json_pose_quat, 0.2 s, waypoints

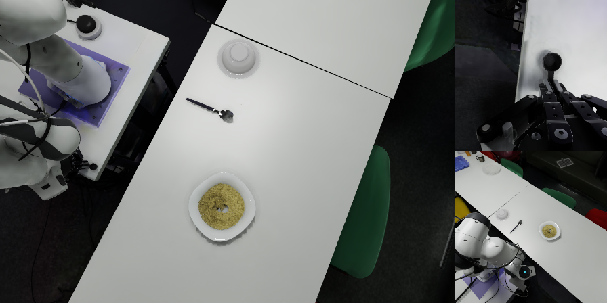R 108 -264 37, -4 12 -99, -14 98 12, 6. Camera 592 -126 829, -6 13 -99, 91 41 0
{"arm": {"position": [0.108, -0.264, 0.037], "rotation": [0.018, 0.071, -0.995, -0.061], "gripper": 0.006}}

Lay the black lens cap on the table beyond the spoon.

{"arm": {"position": [0.113, -0.266, 0.068], "rotation": [0.023, 0.069, -0.996, -0.060], "gripper": 0.000}}
